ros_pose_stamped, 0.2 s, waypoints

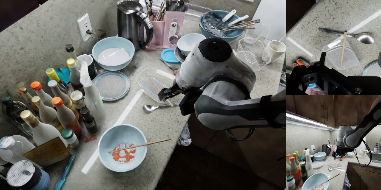R 607 89 165, 29 -6 -96, 18 98 0, 88. Camera 305 420 790, 49 -30 -82, -53 -85 0
pose: {position: {x: 0.6074, y: 0.0888, z: 0.1653}, orientation: {x: 0.092, y: 0.985, z: -0.014, w: 0.149}}
gripper: {position: 0.0884}

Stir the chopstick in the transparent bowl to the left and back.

finished: true
